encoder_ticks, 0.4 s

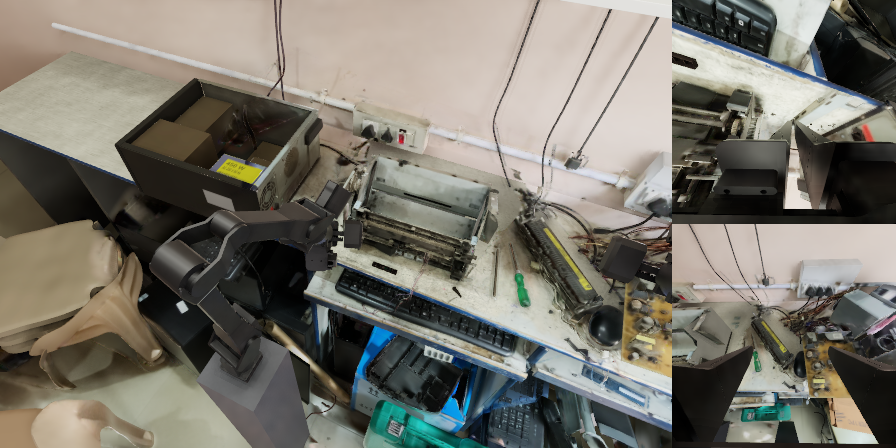R joints -1 69 73 -44 -1 1, 349 -313 297, 77 0 -63, -1 -100 -2, 86. L joints -13 83 42 -18 -16 152, 337 282 72, 55 16 -82, -33 94 -3, 2. Camera -191 -3 844, 57 27 -78, 43 -90 -1
2039,2831,2883,1549,2038,2054,86,1899,2990,2524,1848,1861,3775,2

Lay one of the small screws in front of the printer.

2039,2831,2883,1549,2038,2054,86,1714,3137,2550,1923,1846,3757,0
